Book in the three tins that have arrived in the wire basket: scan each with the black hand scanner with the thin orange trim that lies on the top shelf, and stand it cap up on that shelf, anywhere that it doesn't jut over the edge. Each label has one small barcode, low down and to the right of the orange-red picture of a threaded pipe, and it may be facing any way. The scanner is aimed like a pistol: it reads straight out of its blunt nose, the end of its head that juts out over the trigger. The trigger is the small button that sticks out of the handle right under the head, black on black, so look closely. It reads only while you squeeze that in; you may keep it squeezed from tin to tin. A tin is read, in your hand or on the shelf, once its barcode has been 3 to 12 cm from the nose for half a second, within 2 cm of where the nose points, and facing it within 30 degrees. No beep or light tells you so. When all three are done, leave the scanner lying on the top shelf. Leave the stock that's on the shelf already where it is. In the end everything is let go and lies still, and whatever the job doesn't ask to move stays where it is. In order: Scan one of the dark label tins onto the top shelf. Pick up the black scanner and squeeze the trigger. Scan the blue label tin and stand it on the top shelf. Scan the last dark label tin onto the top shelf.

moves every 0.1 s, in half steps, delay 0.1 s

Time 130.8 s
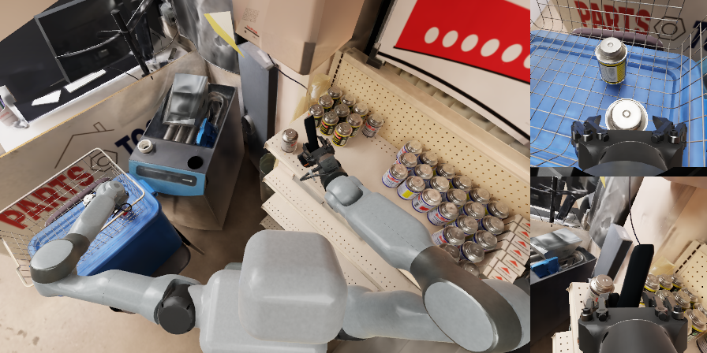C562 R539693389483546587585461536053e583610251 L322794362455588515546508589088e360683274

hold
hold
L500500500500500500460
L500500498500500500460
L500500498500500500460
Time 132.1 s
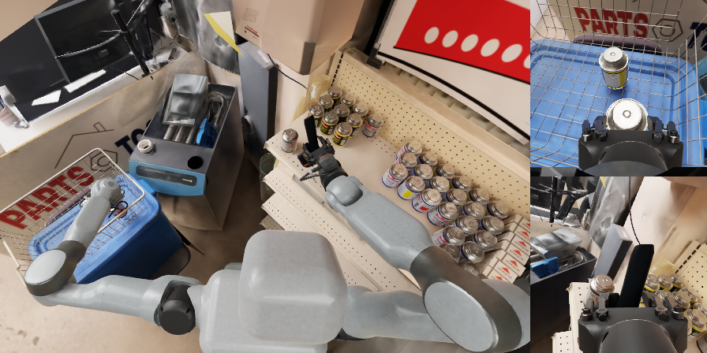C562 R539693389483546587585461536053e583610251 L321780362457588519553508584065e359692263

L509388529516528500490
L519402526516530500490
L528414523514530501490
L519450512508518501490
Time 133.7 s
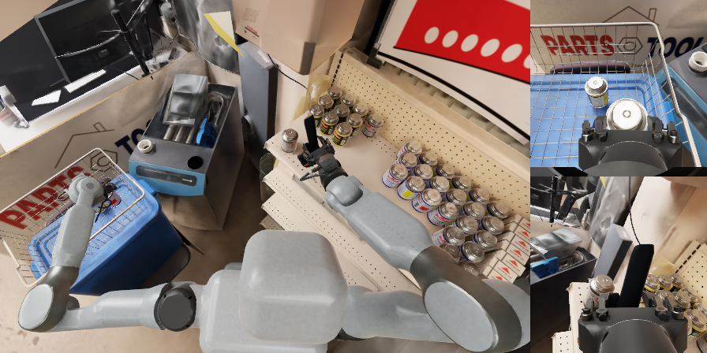C562 R539693389483546587585461536053e583610251 L325762365462586535570501572065e358696250

Le500514500
L508492503512510503490
L514484503524518505490
L530480497526524505490
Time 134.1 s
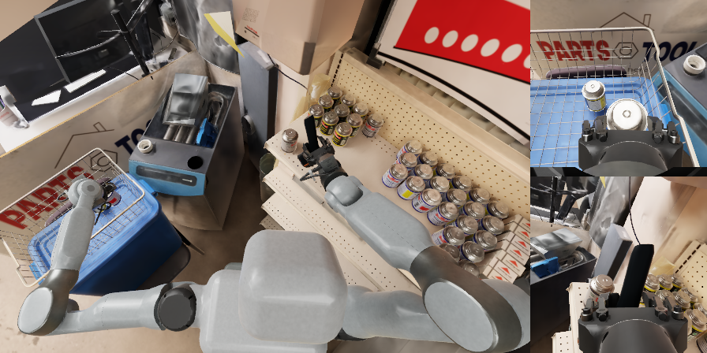C562 R539693389483546587585461536053e583610251 L326760366464580547575496565065e360698243

L544476503526528505490
L560472504524534505490
L564470501521534506490e515484435
Re512504503 L572468500517534506490e514470445
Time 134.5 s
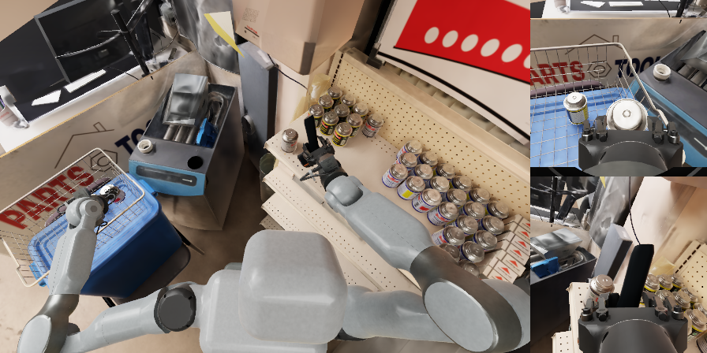C562 R539693389483546587585461536053e583610251 L337755367474570567589490545065e362699230

Re512504503 L574470500513534507490
L550480499508524505490
L550480499508522503490
L562476499510528505490e509464475
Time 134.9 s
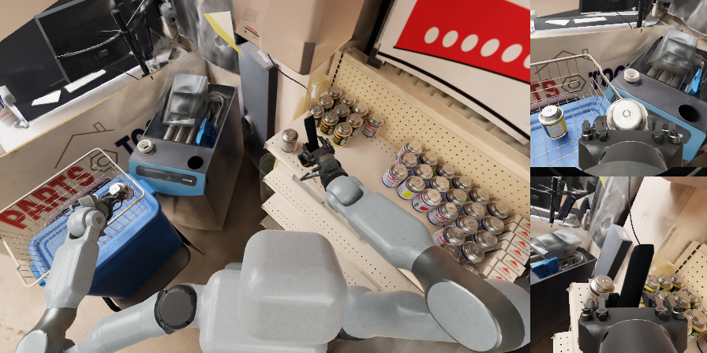C562 R539693389483546587585461536053e584610251 L348750367485564576596491526065e364695223

L557480498508524505490e506456481
R502498498500498498490 L557482498506524505490
R503494494500494498490 L565478497508526505490
R505494494 L561476498508524505490
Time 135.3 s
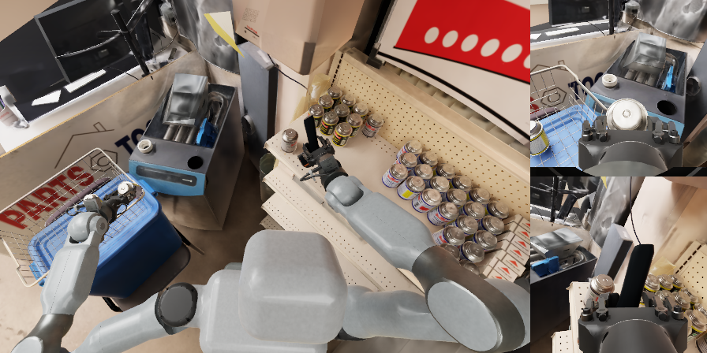C562 R539693388482546587583460539053e585610250 L359747367496560580599493510065e366692220

R507490495500496500490 L562478499508524505490
R507490493498494498490 L566476499508526505490
R507488493498494498490 L566478499506526505490
R507486493498492500490 L564476499508526505490
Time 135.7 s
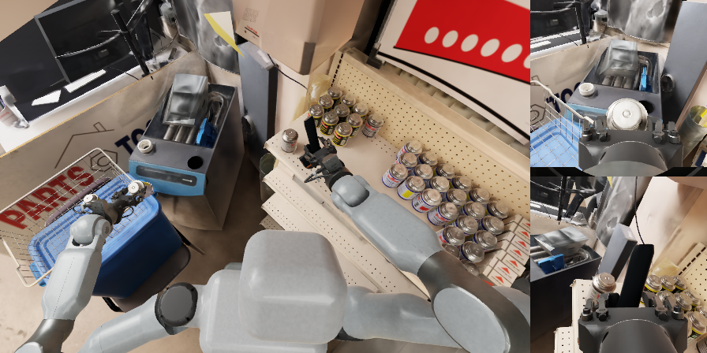C562 R540692387479548585581460542053e587611248 L372743367508557582600497492065e367691218

R507486491498490500490 L568476499508526505490
R511484493500492500490 L567478497508524505490
R509486493500492498490 L569476497508526505490
R509486491498492498490 L571476497508526505490
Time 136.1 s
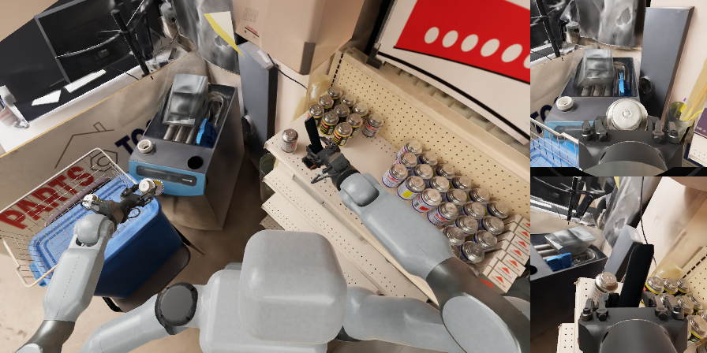C562 R541691385474550583577459549053e590613244 L385738366521553582596501474065e367690218

R509486491498492498490 L568476499508526505490
R507484493498492498490 L573478496508526505490
R507488493498490498490 L573478494508526505490
R507486493500490498490 L575476494507526507490
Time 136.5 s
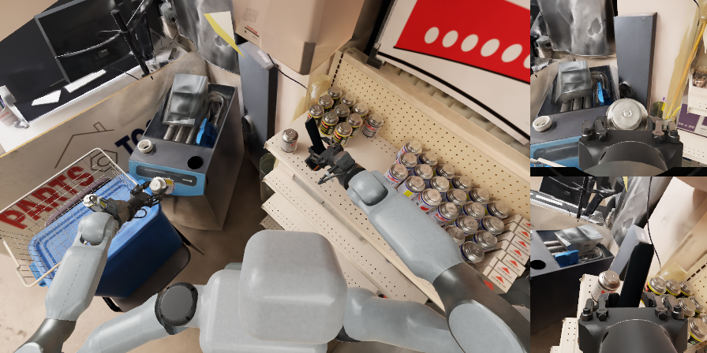C562 R541689383469552580573459555053e592614242 L398734365534550579590507457065e366690219

R507488493498492500490 L575476494507526507490
R505488492498492500490 L575476492507524507490
R507488493500490498490 L575478492507524509490e492514515
R505492494500494498490 L551484493506516505490e495514512
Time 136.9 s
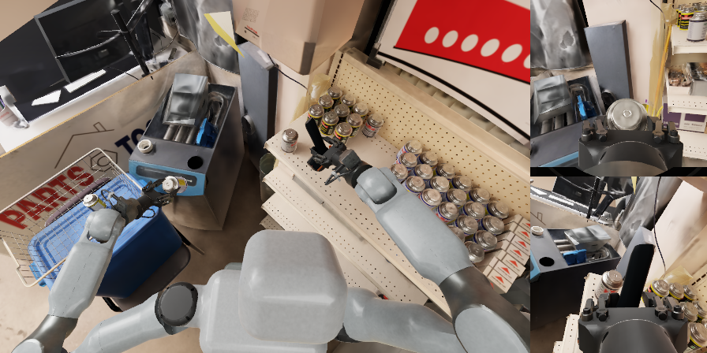C562 R543688381465554577568458560053e594615240 L413730364544549575581515443065e365691222

R502490496500494500490 L551482493504516504490
R501490492498492498490 L561482490505520507490
R505490492498492498490 L580474488507526509490
R504492496 L551484491505516507490
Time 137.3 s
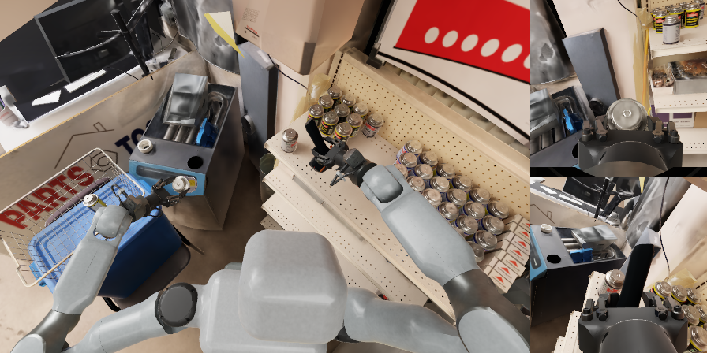C562 R543687380462555574564458564053e595616239 L424727363552549570571520433065e364692225

R504492496500494500490 L549482491505514507490
R503492492500492498490 L560482488507518507490
R503490494500492498490 L578476486507526509490
R500492496500494500490 L553484490505518507490
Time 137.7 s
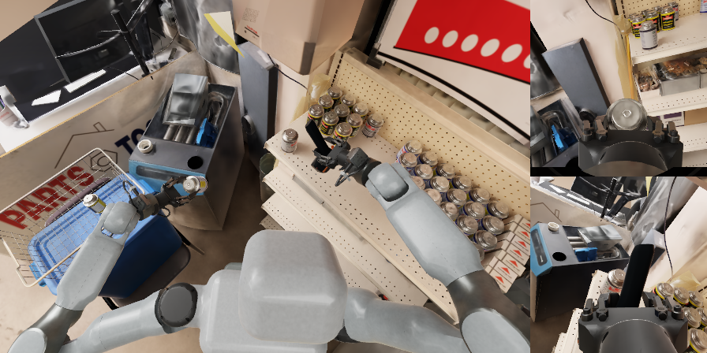C562 R543686379459557571560458568053e596617238 L437723360558549564560527425065e362693231

R502492496500494500490 L551482491505516507490
R501492492498492500490 L562480486505518509490
R501490492498490498490 L578476482507524509490
R502490496500492498490 L552484487505516507490
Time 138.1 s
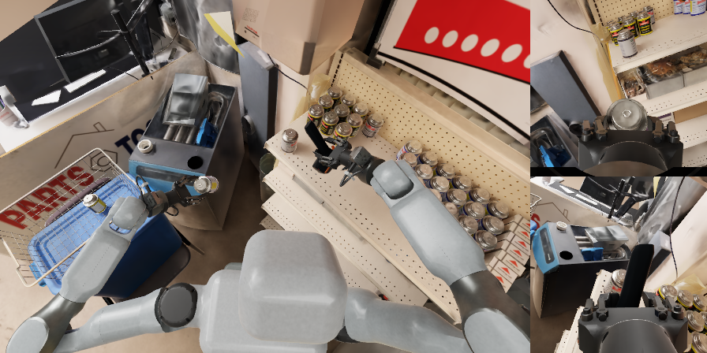C562 R543686377456558568555458572053e597618238 L447720358563551559549533419065e360693237

R502492496500494500490 L549484489505516507490
R501494494500492500490 L560480486507520509490
R501494494500490498490 L576478482507524509490
R500494496500494500490 L552484487505516507490
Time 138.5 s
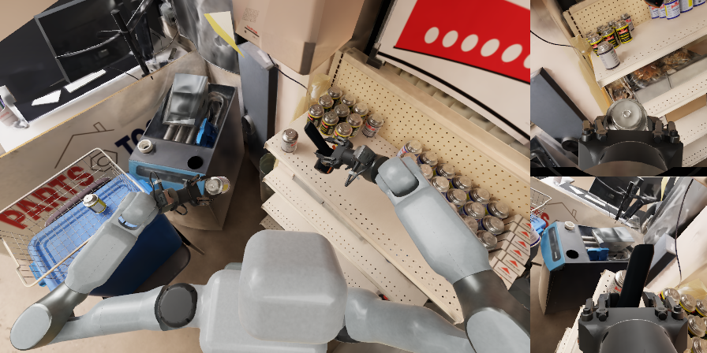C562 R544685376453559566551457575053e598618238 L459717356567552552536538415065e359693246

R500496496498494500490 L552484485506516505490
R501498494498492498490 L560482484505518507490
R501496494498492498490 L573480480507522509490
R501498494498494500490 L552484487505516507490
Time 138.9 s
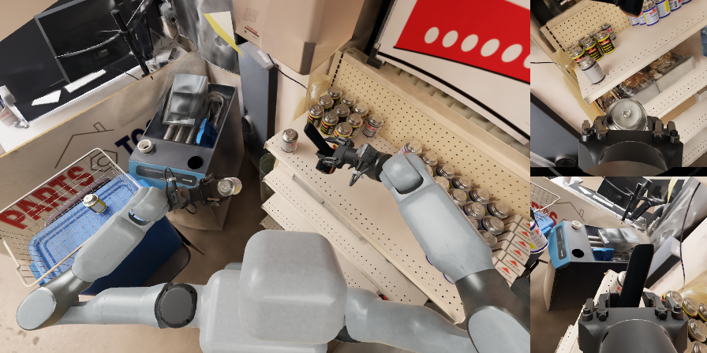C562 R544684375451561562546457578053e599619239 L471714353571554546523543413065e358693258

R500496496500492500490 L550484485505516507490
R499498494500490500490 L560482484507520509490
R501498494498492500490 L570478481507522509490
R500498496498494500490 L549482489506516505490
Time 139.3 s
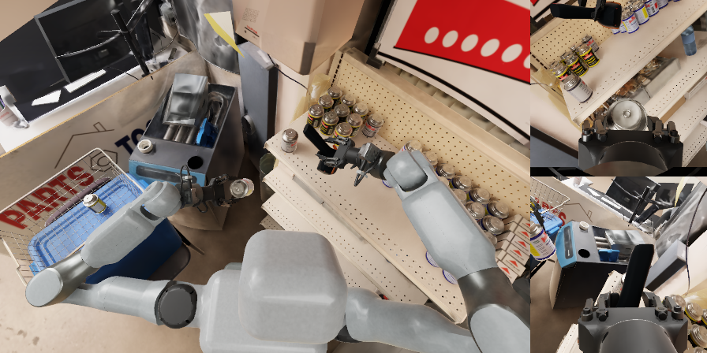C562 R544684374448561559541458581053e600619240 L483711349573556538509547412065e360692271

R500496496500494498490 L547482491506516505490
R499498494500492498490 L556480488505518507490
R497498494498490500490 L568478481507522507490
R498498496498492500490 L547484489506516505490
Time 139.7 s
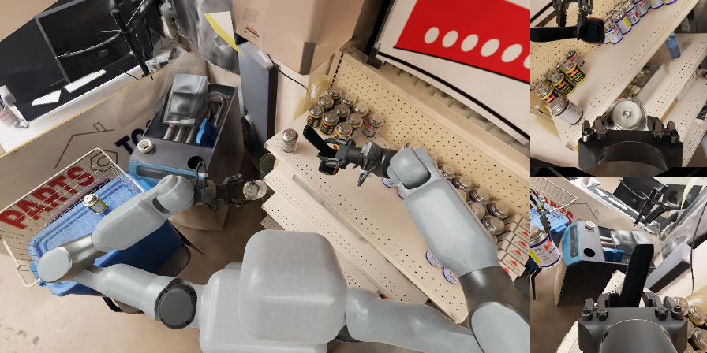C562 R544684373445563555536458583053e601620241 L495707346576559529493551415065e364689287

R498498498500492500490 L547484489504516504490
R497496494500492498490 L558480488506518505490e530460557
R497498494498490498490 L568478483508522505490e537448564
R496496496498492500490 L547484491506514505490
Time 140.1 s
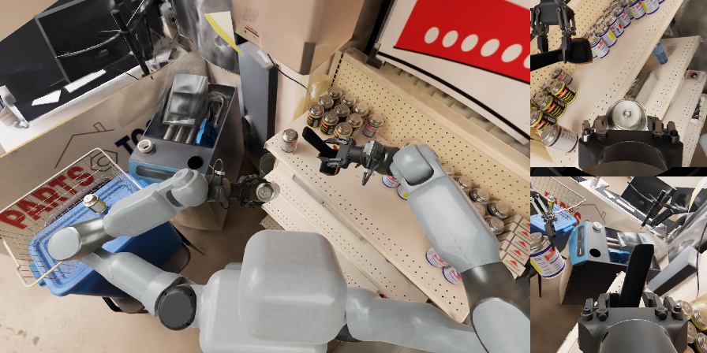C562 R544683371443564552530458585053e602620242 L507704342577560521480554418065e370683299

R498498496500494500490 L547486491504514504490
R497498494500492500490 L558484486504520504490
R497498494498490500490 L568480481506524505490e549448553
R498498496500492500490 L547484491506514503490e533450530
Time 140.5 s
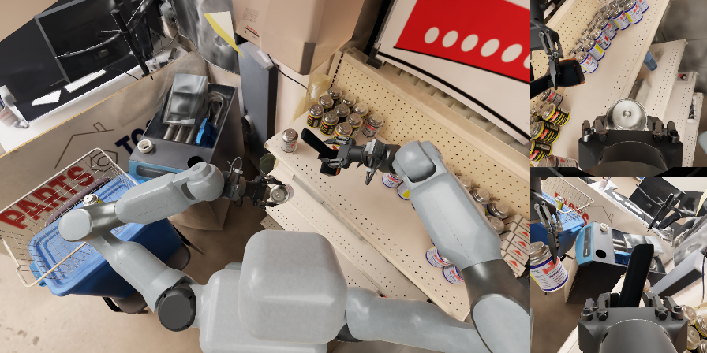C562 R543683370440564548525458587053e603620244 L519701339577563512467556424065e379675309

R498500496500494500490 L545482493506514503490
R497500494498492500490 L558482488504518502490
R498498496498492498490 L568480483506522503490
R498498498 L547484491504516502490e541460527
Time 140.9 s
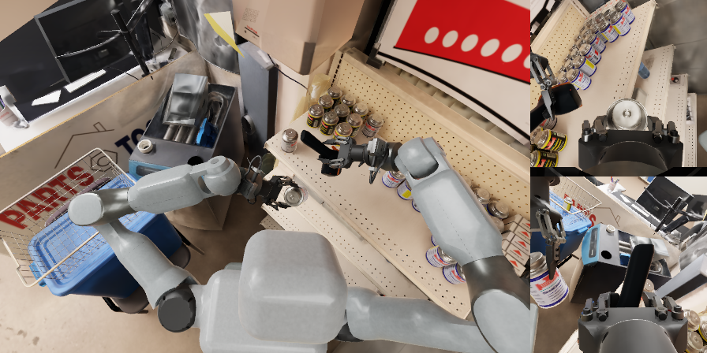C562 R543683370439565545521458588053e603621245 L529698336577564505457557430065e387668316

R496498498500496500490 L547482491504516502490e544458523
R496500496500494500490 L553482492504516502490
R498500496500494500490 L554482488504518500490
L543484492502514500490
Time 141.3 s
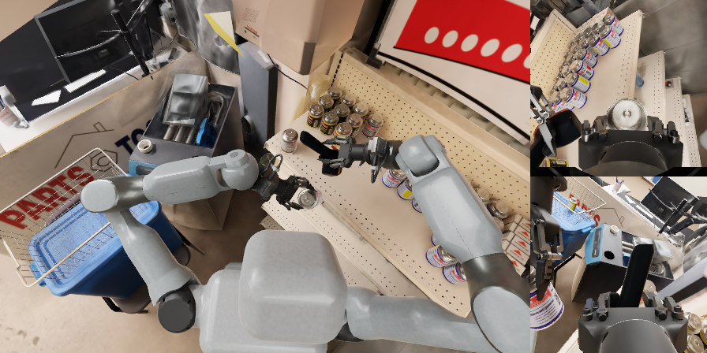C562 R543683369438566543518458589053e603621246 L539696332575566497447558438065e396662322

R498498498 L528486497502508500490
R496498498500496500490 L524488497502506500490
R496498496 L522490498502506498490
L521490496500506498490
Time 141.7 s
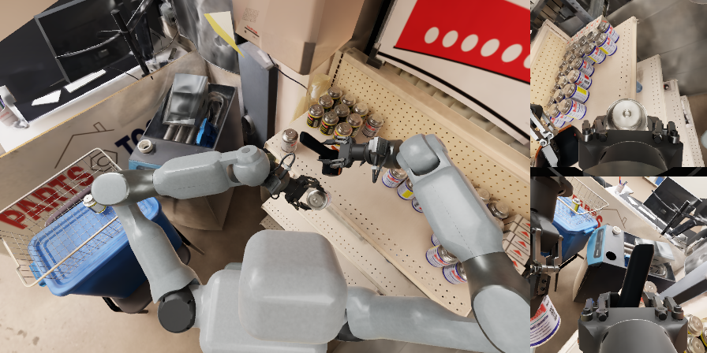C562 R543683369437565542517458589053e604621246 L544694331575566493443559443065e402659325

R500500498500496500490 L516492500500504498490e514488503
R498500498 L514492499500504500490e514488503
L512494499500504500490
R498500498 L512494499
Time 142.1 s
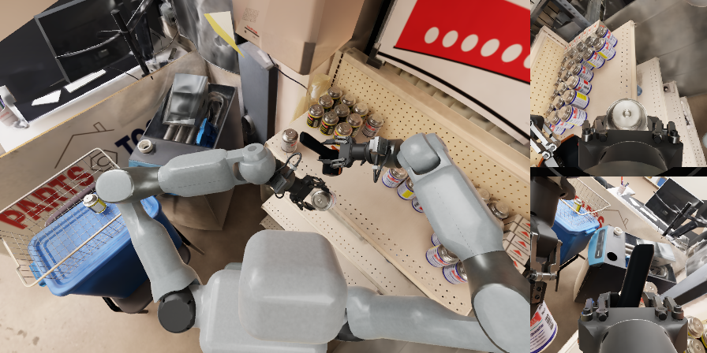C562 R543683369437565542515458589053e604621247 L547693330574566491441559445065e405658326

L512492499500504498490
L510494499
L506496503
L502496502
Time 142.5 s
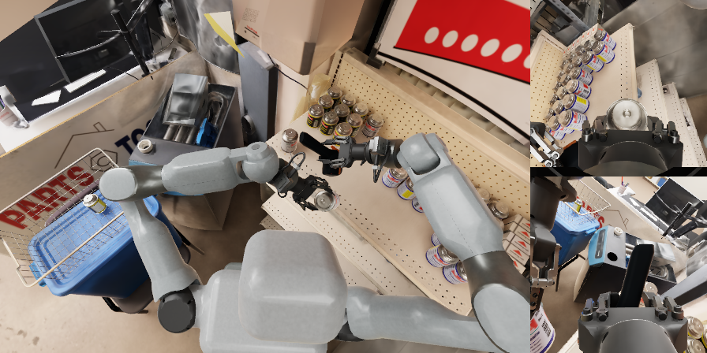C562 R543683369437565541515458589053e604621247 L549693329574566489440559446065e407658327

L502496502
L502496502
L502498502
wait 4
L482514518494492503490
L462528538489484505490
L466524533492488503490
L473524531489490505490
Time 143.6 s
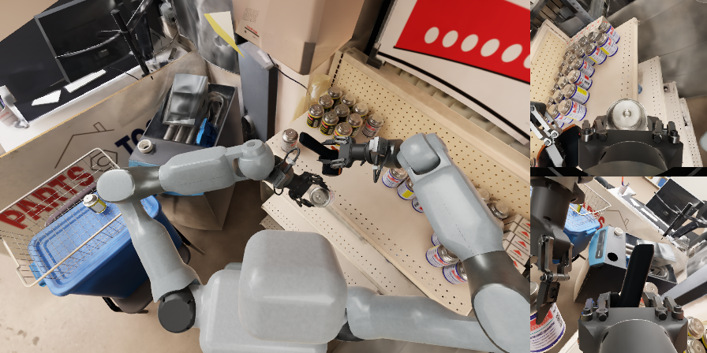C562 R542683368437565541515458590053e604621247 L544696335574566492444556439065e404660326

L468530539485486506490
L460536558483480508490
L474524537489488505490
L484520541489488505490
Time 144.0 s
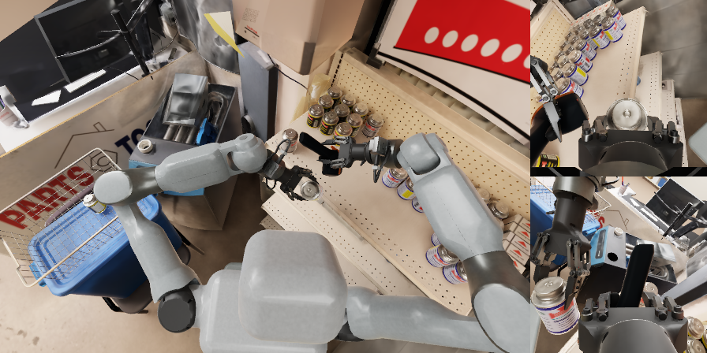C562 R542683368437565541515458590053e604621247 L538701343572569493448547429065e401662326

L482522554485484506490
L477528570481480508490
L486518541489488505490
L495514544489490507490e517486506
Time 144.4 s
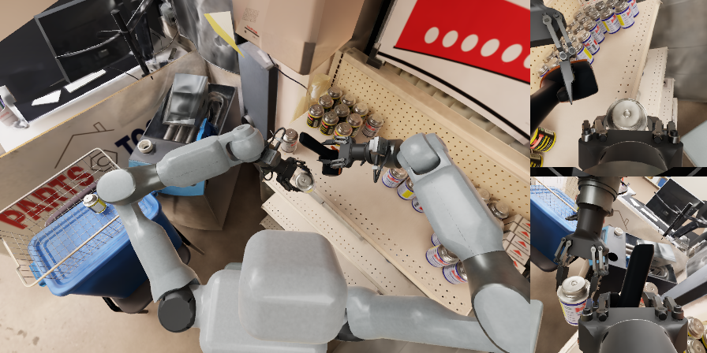C562 R542683368437565541515458590053e604621247 L535705354570571494454538420065e403663327

L498514556485488508490e531480511
L496514576485482508490
L496508554489486505490
L503508549489488507490
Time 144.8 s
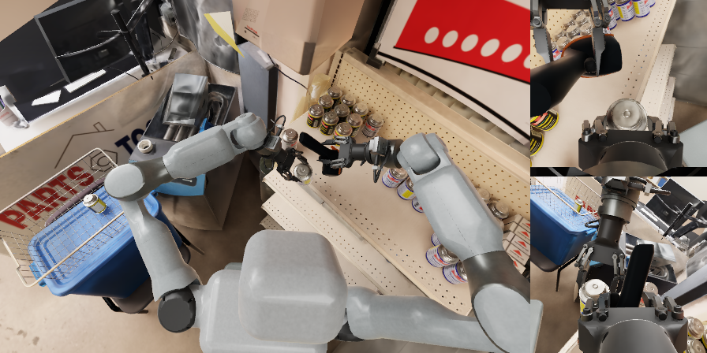C562 R542683368437565541515458590053e604621247 L535707365568574494461529413065e409661329

L506514557485488508490
L508514573483484510490
L502510555489486507490e543482511
L508510553489486507490e547480509
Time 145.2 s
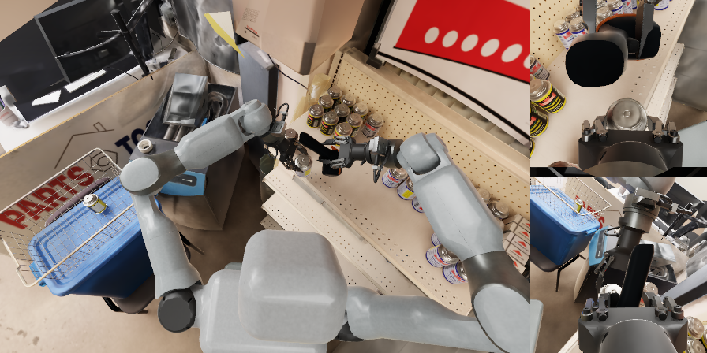C562 R542683368437565541515458590053e604621247 L537710376564577492468518407065e418660333

L510514561487486511490
L513516568485484510490
L505510549489488507490
L507516531491490505490
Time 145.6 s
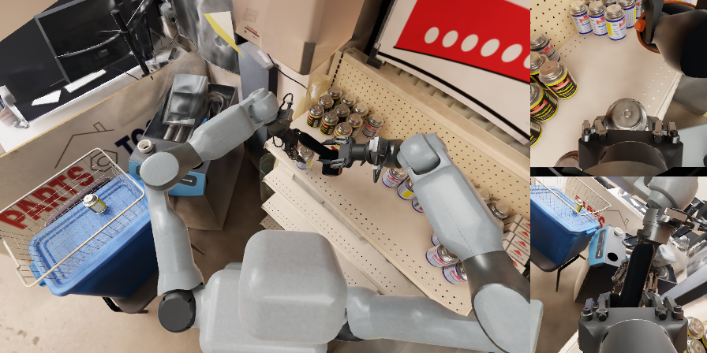C562 R542683368437565541515458590053e604621247 L539712387560580491475508403065e429658335

L512522521491492507490
L514526516491494507490e544494505
L513518513493494505490e534490500
L504512515498494504490
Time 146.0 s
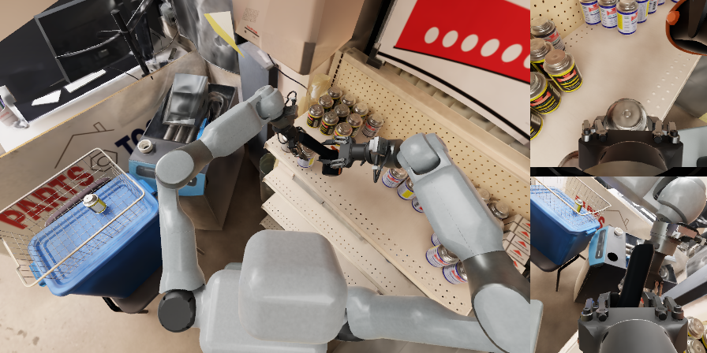C562 R542683368437565541515458590053e604621247 L542717391557582490480502402065e436659337

L501510508
L500514502
L500516498
L500516496498500502490e510496499
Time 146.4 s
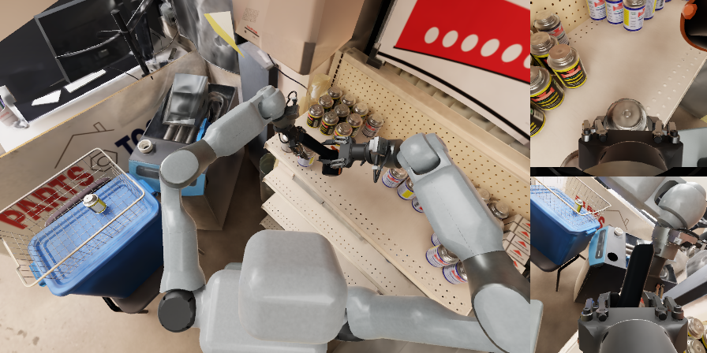C562 R542683368437565541515458590053e604621247 L542719392557582491482501402065e438659337

L502518496e510494499
L500510498
L498506500
L498506500
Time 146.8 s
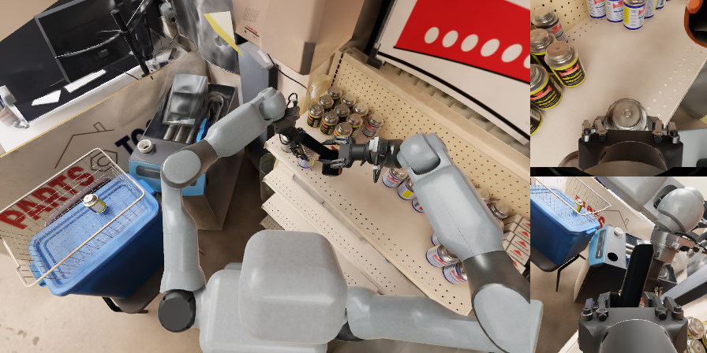C562 R542683368437565541515458590053e604621247 L543720392557582490482501402065e439658337

L496506498
L496506498
L496506498
L496504498
L498504498
L498504498
L498504498
L498504498
L498504498
L498504498
L498504498500500502525
L498504498500500502525
L500502498500500500522
